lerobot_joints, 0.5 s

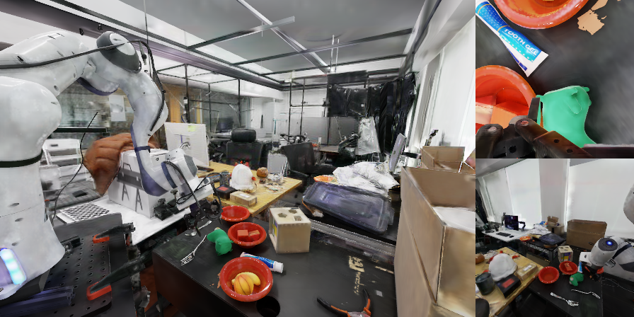R joints 53 52 -40 -134 -44 185 2, 484 53 124, 27 -37 -89, -87 29 -39, 87. Camera 179 -564 558, 56 80 -20, 82 -57 0
{"j1.pos": 53.3, "j2.pos": 52.5, "j3.pos": -39.7, "j4.pos": -133.7, "j5.pos": -44.0, "j6.pos": 185.4, "j7.pos": 1.7, "grip.pos": 100}

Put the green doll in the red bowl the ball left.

{"j1.pos": 64.2, "j2.pos": 59.2, "j3.pos": -39.3, "j4.pos": -124.7, "j5.pos": -43.1, "j6.pos": 173.3, "j7.pos": 1.9, "grip.pos": 100}
